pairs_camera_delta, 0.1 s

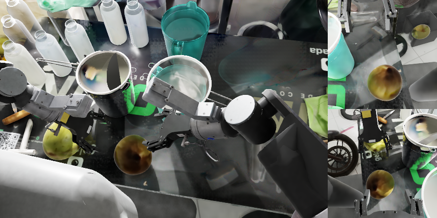R -23 50 673, -66 13 74, 36 -81 46, 69. L -169 72 755, 62 46 63, -28 88 -37, 70. Camera 864, -6 -42 -90

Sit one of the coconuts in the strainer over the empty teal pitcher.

R: position x=-3 y=+47 z=+45 rotation rx=+1.2 ry=+3.8 rz=-6.2 grip=+1 | L: position x=+8 y=+17 z=+24 rotation rx=-1.2 ry=+0.2 rz=-1.2 grip=+1
